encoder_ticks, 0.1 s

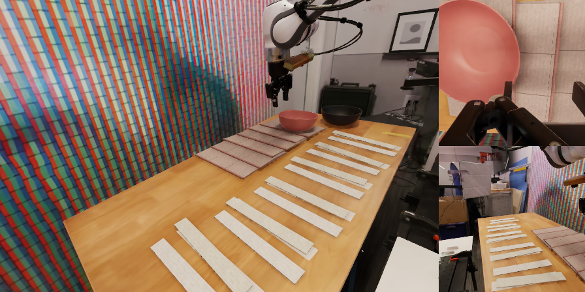R joints -11 34 10 -89 -17 123 7, 695 -66 160, -1 -15 -99, 0 99 -15, 63. Camera 187 673 396, 71 -56 -43, -65 -76 -9
1919,2438,2166,1031,1858,3444,2123,63

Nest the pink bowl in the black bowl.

1909,2436,2163,1005,1854,3469,2119,62
